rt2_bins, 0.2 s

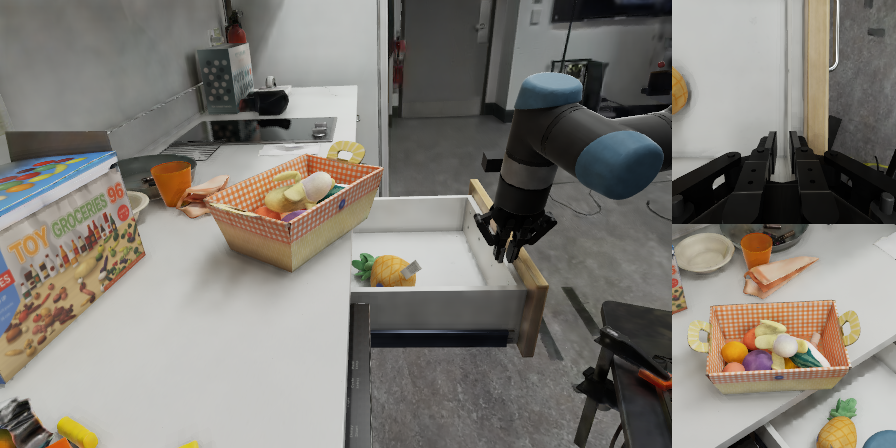R 371 -244 162, 7 -19 -98, -93 -36 0, 13. Camera 379 456 557, 36 -81 -45, -92 -39 -4

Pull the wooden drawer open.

0 126 127 128 128 128 128 216
